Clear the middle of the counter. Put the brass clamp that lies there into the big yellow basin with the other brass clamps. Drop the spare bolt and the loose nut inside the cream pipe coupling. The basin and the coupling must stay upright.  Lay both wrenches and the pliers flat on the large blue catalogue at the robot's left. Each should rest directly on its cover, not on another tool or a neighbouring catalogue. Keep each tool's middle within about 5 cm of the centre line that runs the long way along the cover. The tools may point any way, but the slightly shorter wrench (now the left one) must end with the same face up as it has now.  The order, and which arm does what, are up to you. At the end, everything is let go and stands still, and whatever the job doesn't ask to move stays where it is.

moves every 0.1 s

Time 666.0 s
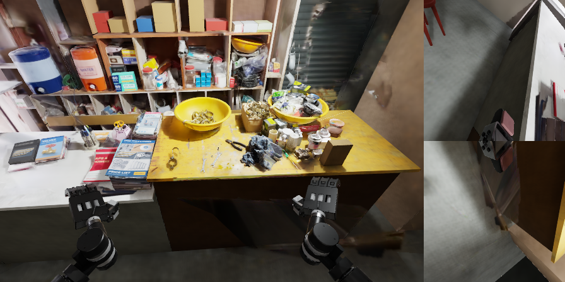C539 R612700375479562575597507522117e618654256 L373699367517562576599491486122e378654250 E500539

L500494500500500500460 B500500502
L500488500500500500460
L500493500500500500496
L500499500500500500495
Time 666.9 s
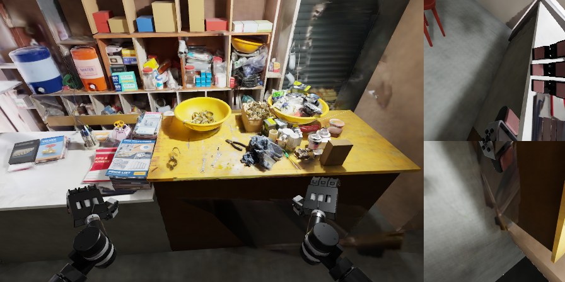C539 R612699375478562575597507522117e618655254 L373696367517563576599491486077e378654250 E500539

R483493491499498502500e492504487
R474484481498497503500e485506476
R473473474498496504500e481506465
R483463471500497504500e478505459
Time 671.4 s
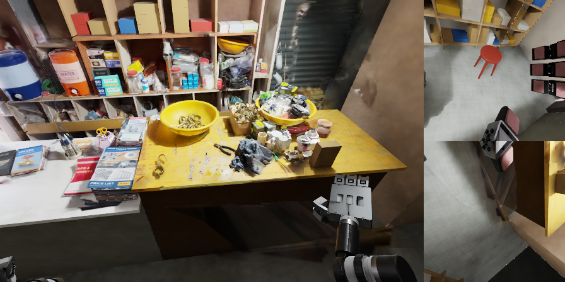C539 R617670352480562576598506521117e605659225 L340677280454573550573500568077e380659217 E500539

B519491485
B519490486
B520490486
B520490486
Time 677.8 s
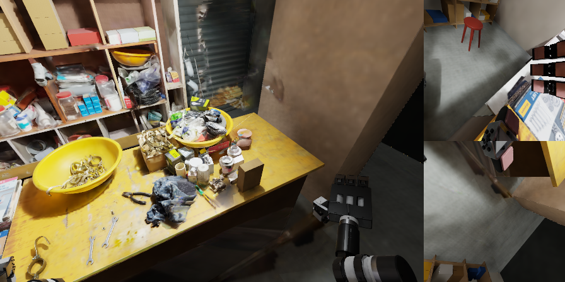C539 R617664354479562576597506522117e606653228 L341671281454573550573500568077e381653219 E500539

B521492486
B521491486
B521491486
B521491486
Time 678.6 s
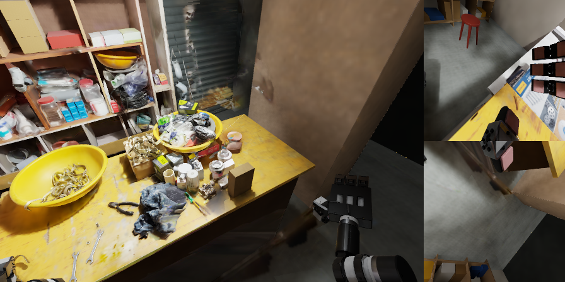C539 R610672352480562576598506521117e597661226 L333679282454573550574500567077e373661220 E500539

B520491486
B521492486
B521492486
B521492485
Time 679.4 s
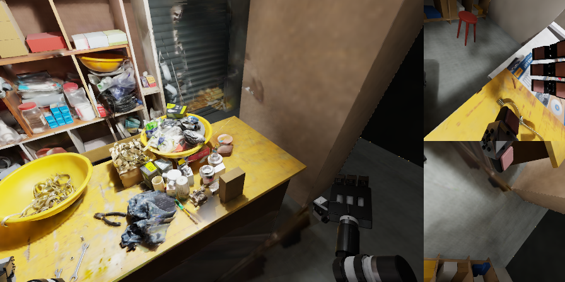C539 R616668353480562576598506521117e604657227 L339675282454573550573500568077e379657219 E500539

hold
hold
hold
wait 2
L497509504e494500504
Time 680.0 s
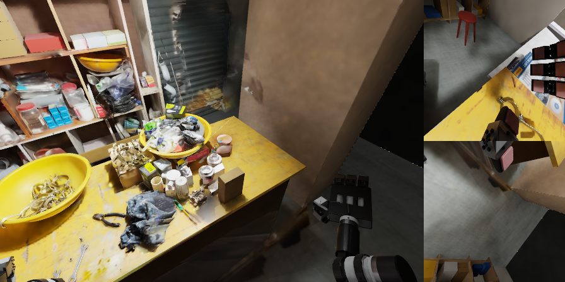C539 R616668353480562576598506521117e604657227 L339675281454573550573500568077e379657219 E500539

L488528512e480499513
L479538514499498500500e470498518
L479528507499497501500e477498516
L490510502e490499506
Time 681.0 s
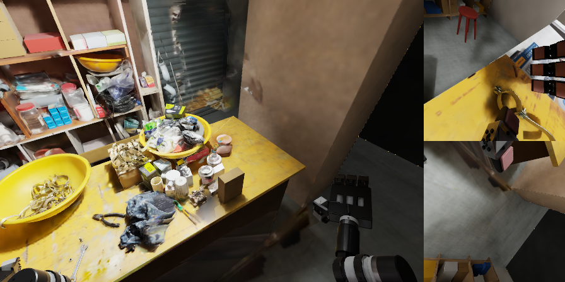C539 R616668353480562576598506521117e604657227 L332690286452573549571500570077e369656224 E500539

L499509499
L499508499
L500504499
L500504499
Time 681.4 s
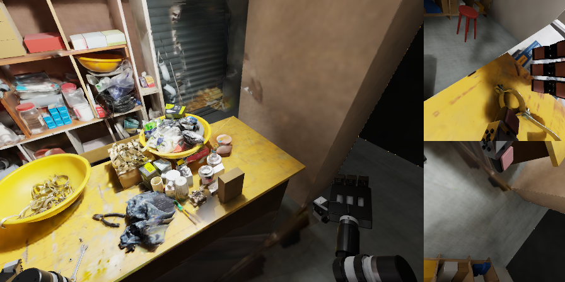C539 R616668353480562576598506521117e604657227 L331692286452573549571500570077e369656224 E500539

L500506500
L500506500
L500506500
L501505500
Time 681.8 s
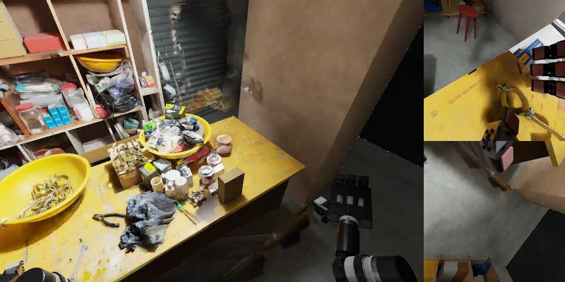C539 R616668353480562576598506521117e604657227 L331695286452573549571500570077e369656224 E500539

L501504500
L500504500
L500504500
L500504500
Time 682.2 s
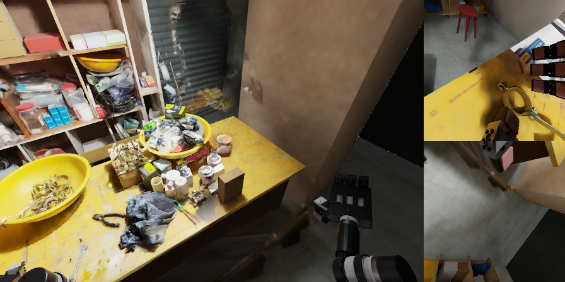C539 R616668353480562576598506521117e604657227 L331696286452573549571500570077e370656224 E500539

L500503500
L500503500
L500503500
hold
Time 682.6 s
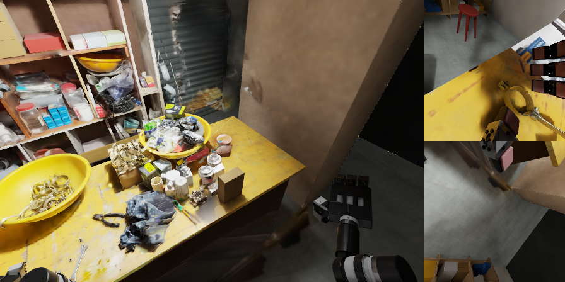C539 R616668353480562576598506521117e604657227 L331697286452573549571500570077e370656224 E500539

L500502500
L500503500
L500502499
L500502500
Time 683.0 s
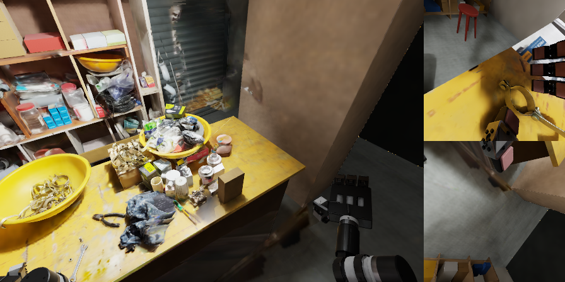C539 R616668353480562576598506521117e604657227 L331698286452573549571500570077e370657224 E500539

L500503500
L500503500
L501503500
L501503500
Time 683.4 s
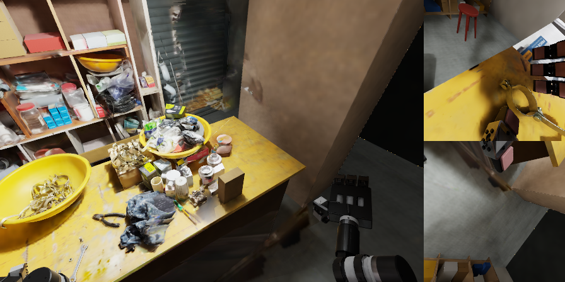C539 R616668353480562576598506521117e604657227 L331699286452573549571500570077e370657224 E500539

hold
hold
hold
hold
L500500500500499500470
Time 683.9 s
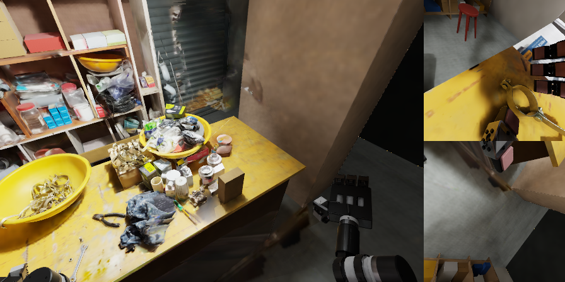C539 R616668353480562576598506521117e604657227 L331700286452573549571500570062e370657224 E500539

L500500500500499500470
hold
hold
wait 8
L500494500
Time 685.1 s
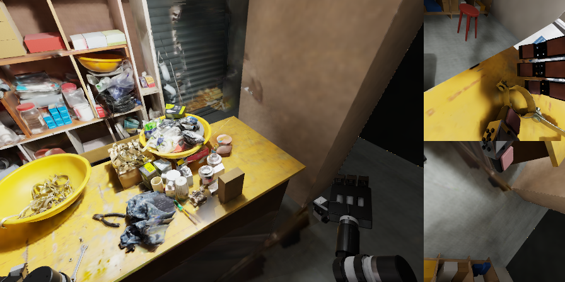C539 R616668353480562576598506521117e604657227 L331699286452573548571500571047e370657225 E500539

L500488500
L500487500
L500491500
L499491500
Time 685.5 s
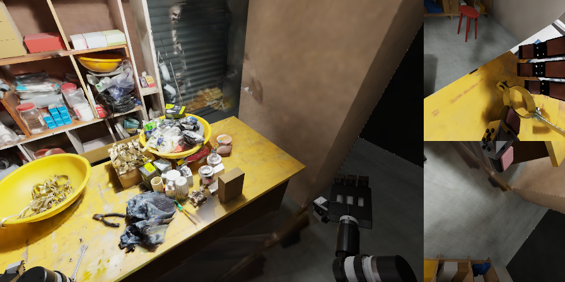C539 R616668353480562576598506521117e604657227 L332694286452573548571500571047e370656225 E500539

L499488500
L500487500
L500486500
L500486500
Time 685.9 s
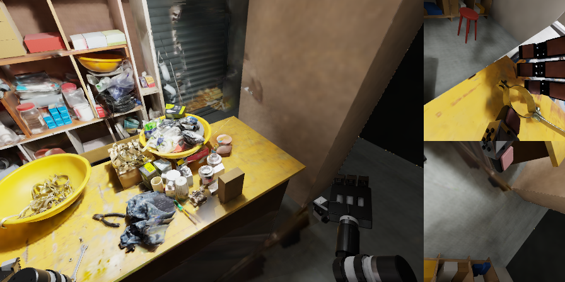C539 R616668353480562576598506521117e604657227 L332688285452573548571500571047e369656225 E500539

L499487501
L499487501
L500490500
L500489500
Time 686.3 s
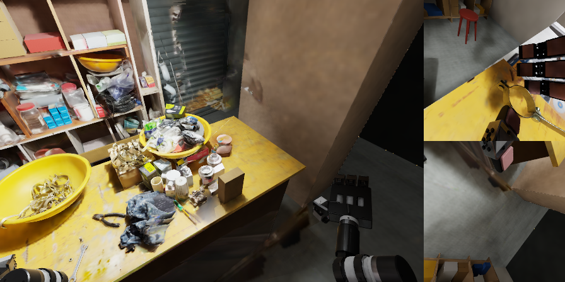C539 R616668353480562576598506521117e604657227 L332683286452573548571500571047e368656225 E500539

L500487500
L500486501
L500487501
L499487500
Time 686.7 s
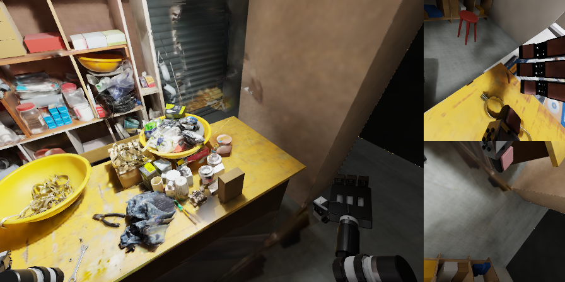C539 R616668353480562576598506521117e604657227 L332677286452573548571500571047e368656227 E500539

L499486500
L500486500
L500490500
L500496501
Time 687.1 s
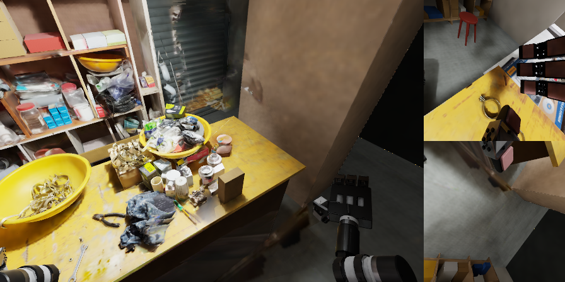C539 R616668353480562576598506521117e604657227 L331672286452573548571500571047e367656228 E500539

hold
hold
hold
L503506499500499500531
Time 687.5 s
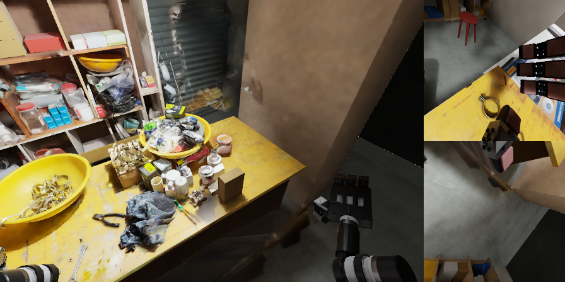C539 R616668353480562576598506521117e604657227 L332673286452573548571500571058e368656228 E500539

L505511499500497500531
L506512500500497500508
L507512500500497500500
L507512499499497500500
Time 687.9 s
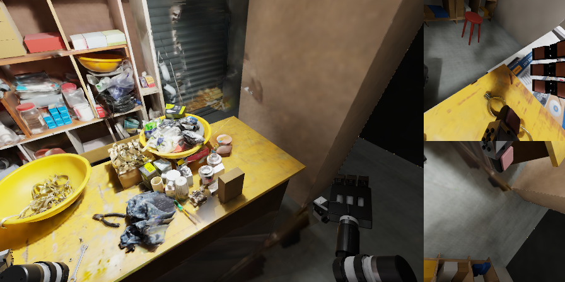C539 R616668353480562576598506521117e604657227 L334678285449573546567500574077e371657229 E500539

L507512500499497500500
L506510500500497500500
L503509500
L500510500
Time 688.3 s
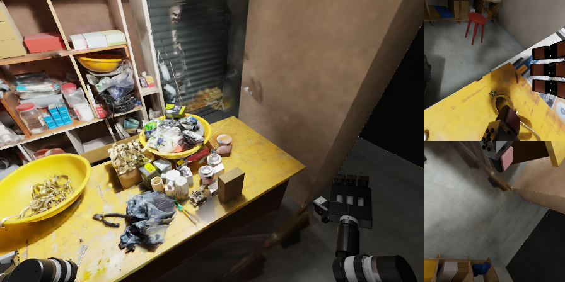C539 R616668353480562576598506521117e604657227 L336682286448573544565500576077e373657231 E500539

L500510500
L500508500
L500507500
L500507499
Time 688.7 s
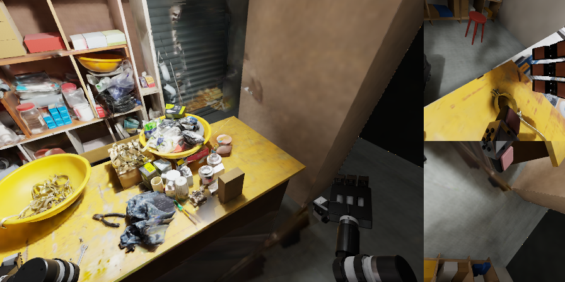C539 R616668353480562576598506521117e604657227 L336686286448573544565500576077e374657230 E500539

L500507499
L500506500
L500505500
L500505500
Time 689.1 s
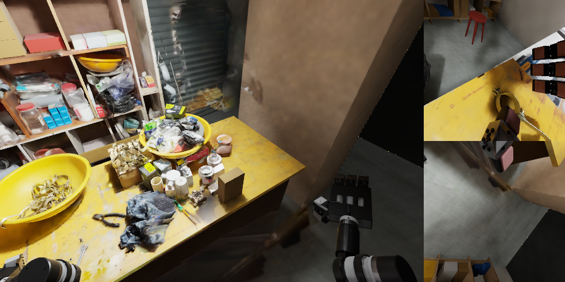C539 R616668353480562576598506521117e604657227 L336688286448573544565500576077e374657230 E500539

L500504500
L500504500
L501504500
L501503500
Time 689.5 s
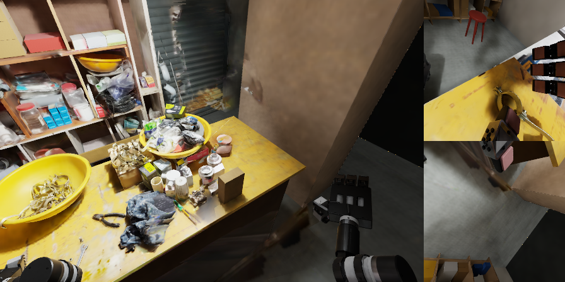C539 R616668353480562576598506521117e604657227 L336689286448573544565500576077e374657230 E500539

L500503500
L500503500
L500502500
L500503499
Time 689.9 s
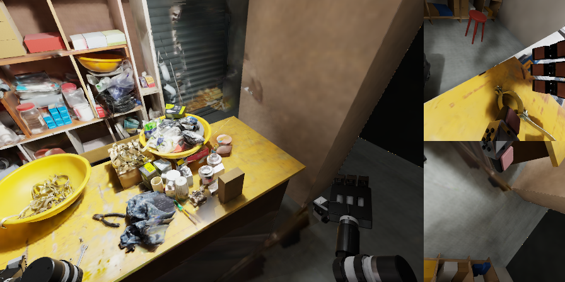C539 R616668353480562576598506521117e604657227 L336691286448573544565500576077e374657230 E500539

L500503499
L500502500
L500503500
L500503500
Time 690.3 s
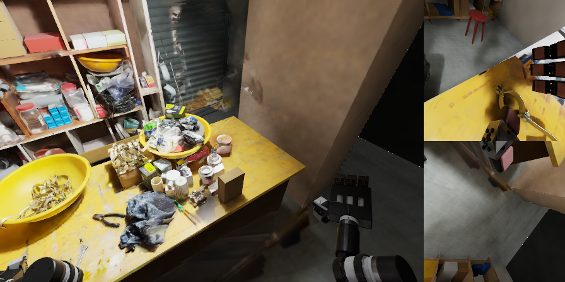C539 R616668353480562576598506521117e604657227 L336692286448573544565500576077e374657230 E500539

L500502500
L500502500
L500502500
hold
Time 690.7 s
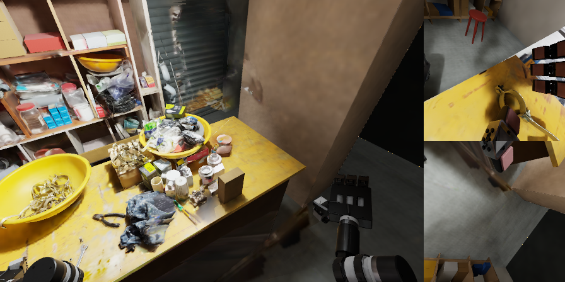C539 R616668353480562576598506521117e604657227 L336692286448573544565500576077e374657230 E500539

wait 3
L500504500
L501506500
L501506500
L500505500
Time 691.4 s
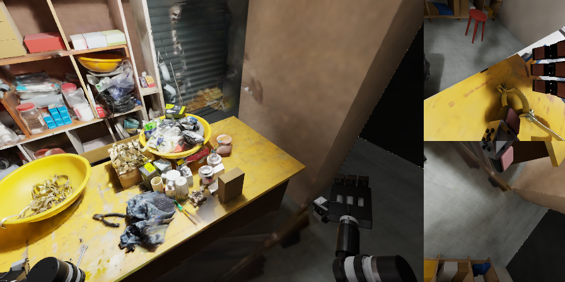C539 R616668353480562576598506521117e604657227 L336695286448573544565500576077e375658230 E500539

L500505499
L500505500
L500504500
L501503500
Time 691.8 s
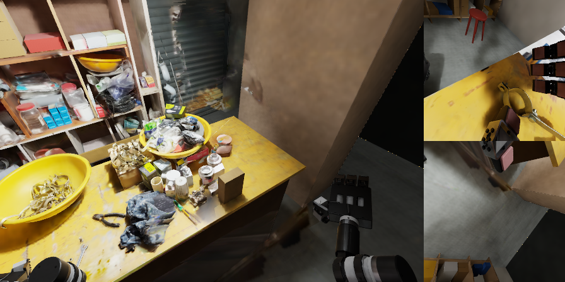C539 R616668353480562576598506521117e604657227 L336696286448573544565500576077e375658230 E500539

L501503500
L500503500
L500503500
L500502500
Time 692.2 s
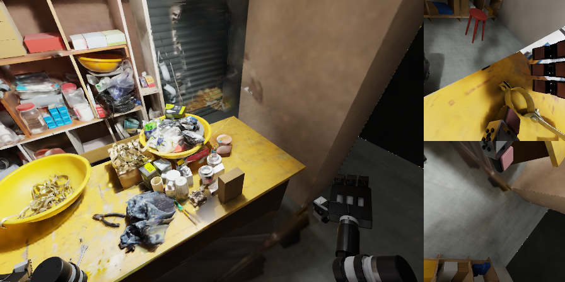C539 R616668353480562576598506521117e604657227 L336697286448573544565500576077e375658230 E500539

hold
L500502500
L500503500
L500502499
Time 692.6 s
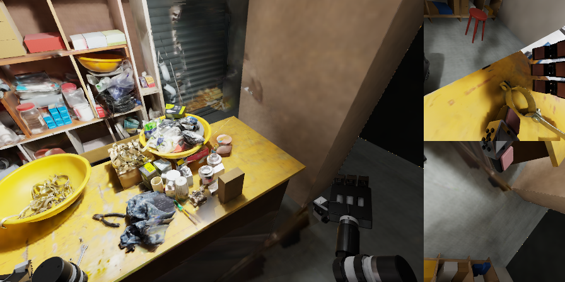C539 R616668353480562576598506521117e604657227 L336698286448573544565500576077e376658230 E500539

L500502500
L500503500
L500503500
L500503500
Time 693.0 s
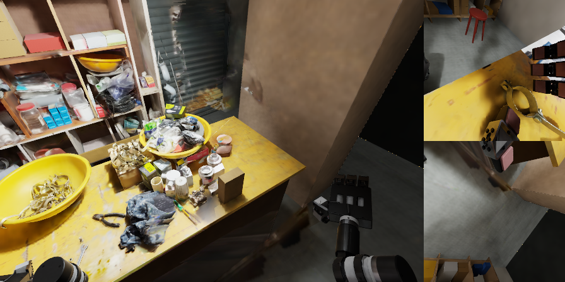C539 R616668353480562576598506521117e604657227 L336699285448573544565501576077e376658230 E500539

L500503500
hold
hold
hold
hold
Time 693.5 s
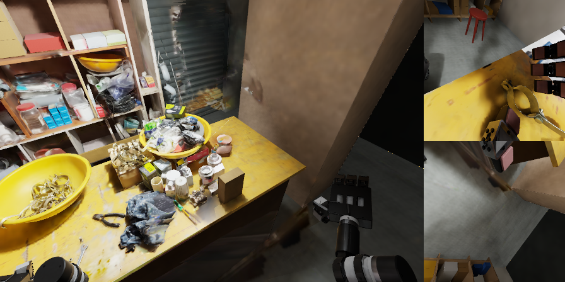C539 R616668353480562576598506521117e604657227 L336700285448573544565501576077e376658230 E500539

L500500500500500499465
L500500500500500499465
hold
hold
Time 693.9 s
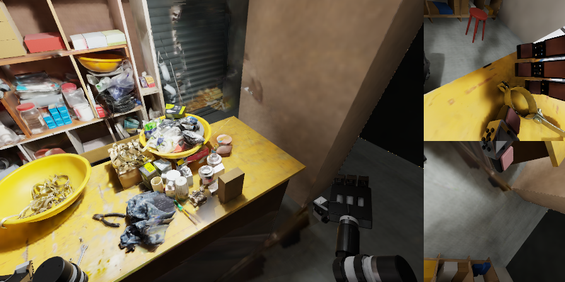C539 R616668353480562576598506521117e604657227 L336700286448573544565500576043e376658230 E500539

hold
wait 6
L500496500
L500492500
L500490500
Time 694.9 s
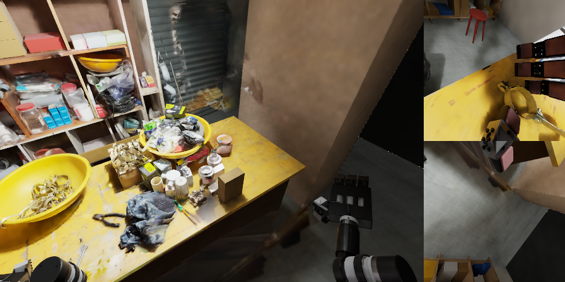C539 R616668353480562576598506521117e604657227 L337697286449574544565500576043e375658230 E500539

L500488500
L500487500
L500490500
L500491500
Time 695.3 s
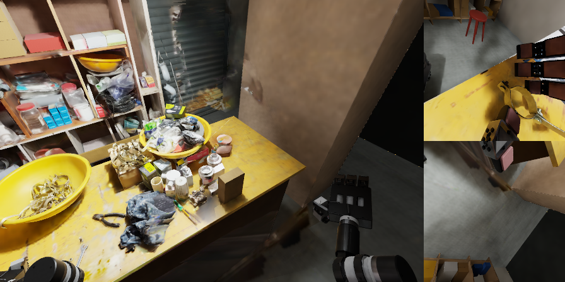C539 R616668353480562576598506521117e604657227 L337692286449574544565500576043e375657230 E500539

L500488500
L499487500
L499486500
L500486500
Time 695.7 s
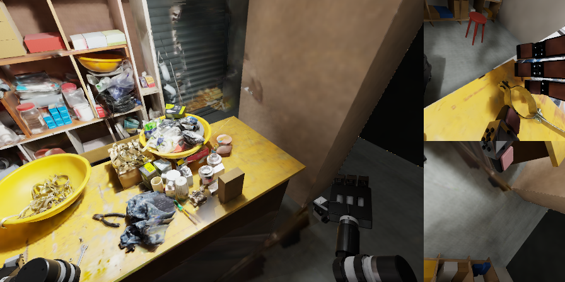C539 R616668353480562576598506521117e604657227 L336686285449574544565500576043e374657230 E500539

L500491500
L500497501
hold
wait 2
L496495513500502500500e495499508
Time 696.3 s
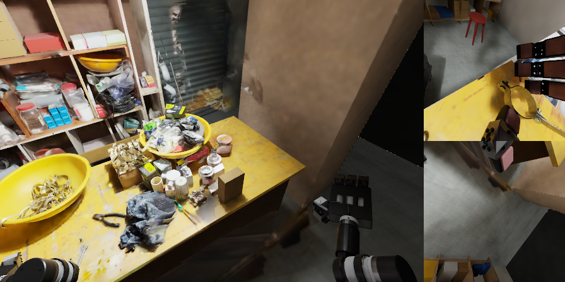C539 R616668353480562576598506521117e604657227 L336684287449574544565500576043e372657233 E500539

L486479546501508499500e481495531
L476455581501515498500e466487555
L470432598502519500500e459477568
L469418593503519503500e458469566
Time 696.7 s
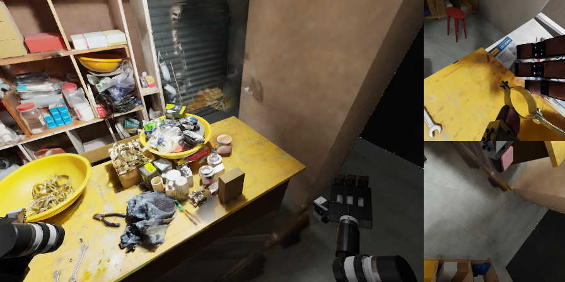C539 R616668353480562576598506521117e604657227 L325662321462574555581499558043e359651253 E500539

L473420574503515504500e465468555
L482445544503509504500e478477533
L494478516502503502500e492491513
L499497502
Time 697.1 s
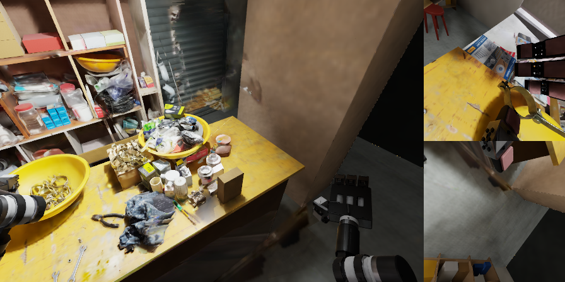C539 R616668353480562576598506521117e604657227 L319644336465572561588502548043e350642266 E500539

hold
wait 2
L500499504500501500500e499499501
L499498512500504502500e496498502
L497496523500508505500e492496502
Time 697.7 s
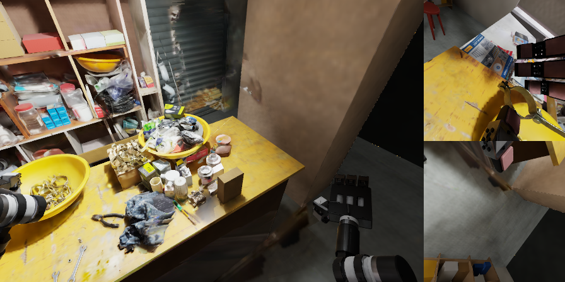C539 R616668353480562576598506521117e604657227 L318643340466571562590504544043e348641266 E500539

L496495534500511507500e489494503
L497495542500514508500e486492503
L499498548500517508500e483490503
L501502552499519507500e481488503
